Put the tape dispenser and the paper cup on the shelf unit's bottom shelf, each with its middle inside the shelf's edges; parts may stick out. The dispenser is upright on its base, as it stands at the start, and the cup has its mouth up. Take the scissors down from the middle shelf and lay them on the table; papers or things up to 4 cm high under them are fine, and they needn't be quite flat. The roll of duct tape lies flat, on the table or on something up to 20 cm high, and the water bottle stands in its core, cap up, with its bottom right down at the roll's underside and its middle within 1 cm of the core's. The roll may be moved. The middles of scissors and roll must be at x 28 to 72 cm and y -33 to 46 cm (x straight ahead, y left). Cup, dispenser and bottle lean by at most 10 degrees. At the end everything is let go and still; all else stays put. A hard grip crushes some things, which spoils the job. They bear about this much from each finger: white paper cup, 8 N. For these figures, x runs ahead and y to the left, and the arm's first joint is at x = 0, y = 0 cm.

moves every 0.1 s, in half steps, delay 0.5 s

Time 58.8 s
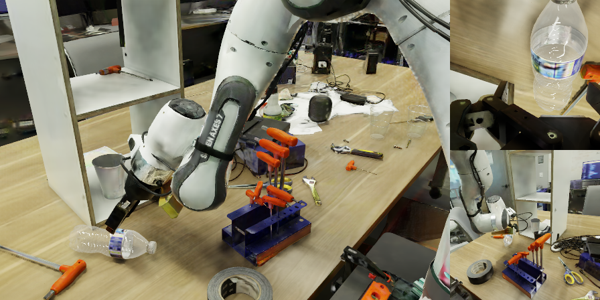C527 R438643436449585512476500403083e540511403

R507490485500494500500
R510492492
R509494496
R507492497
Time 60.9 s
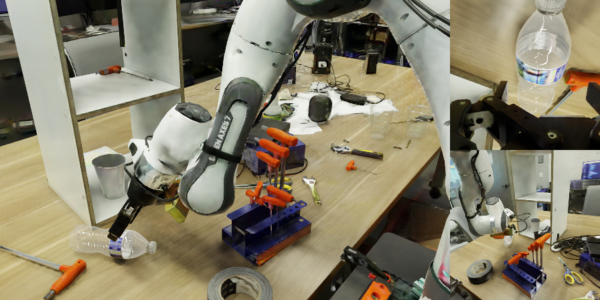C527 R440642433448585510482500402083e542511405

R493540503
R490548500
R485550501
R479550502
R479550504501500506500
R477550504500500508500
R477550504500502508500
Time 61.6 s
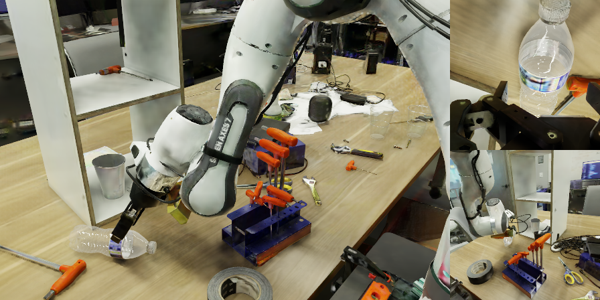C527 R441646434450586510482500402083e541512405

R477538504501502506500
R479526504501502506500
R479516504501500506500
R480508506501500506500
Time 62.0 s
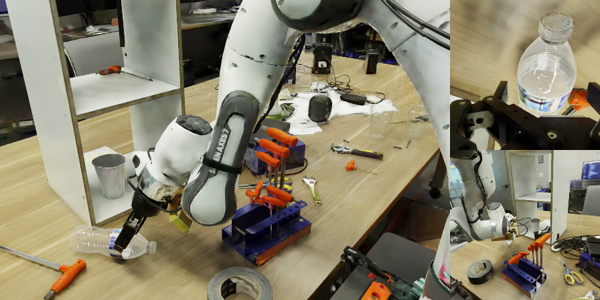C527 R442651433450586509482500402083e539515406

R480508506501500506500
R483508505501500506500
R485510503
R490510500
